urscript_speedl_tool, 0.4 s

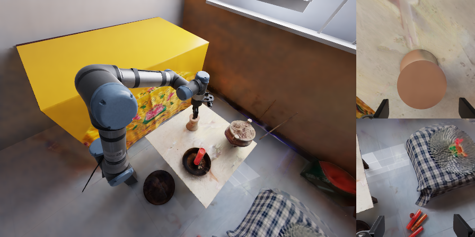R 235 436 -176, 42 89 20, 39 2 -92, 88. L 152 701 587, 0 100 0, -6 0 -100, 88. Camera 858, 5 79 61, 100 -6 0

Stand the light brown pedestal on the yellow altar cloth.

speedl(in_tool([0.000, 0.000, 0.000, 0.00, 0.00, 0.00]), a=5) # right
rq_move(0) # right
speedl(in_tool([0.014, 0.000, 0.080, 0.00, 0.00, 0.00]), a=5) # left
rq_move(0) # left
